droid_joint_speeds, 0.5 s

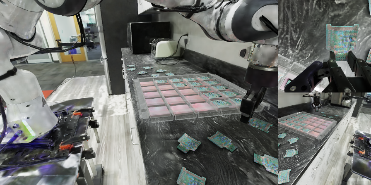R joints -28 54 16 -63 -16 114 -130, 726 -254 54, -1 -2 -100, -90 -44 2, 29. Camera 334 -521 324, 17 88 -45, 98 -21 -3

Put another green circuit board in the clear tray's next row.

[0.30, -0.22, -0.17, -0.36, 0.17, 0.12, 1.52, 1.00]
